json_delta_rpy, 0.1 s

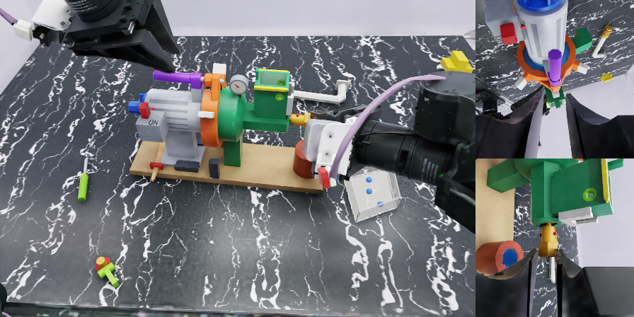R 289 -91 126, 53 81 -24, 48 -5 87, 21. L 309 122 222, 22 -27 -94, 96 -9 25, 27. Camera -104 -8 483, 67 5 -74, 6 -100 -2

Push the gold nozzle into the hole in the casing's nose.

{"right": {"position": {"x": 0.3, "y": -0.1, "z": 0.6}, "rotation": {"roll": -0.1, "pitch": -0.1, "yaw": -0.1}, "grip": 0.00}, "left": {"grip": 0.31}}
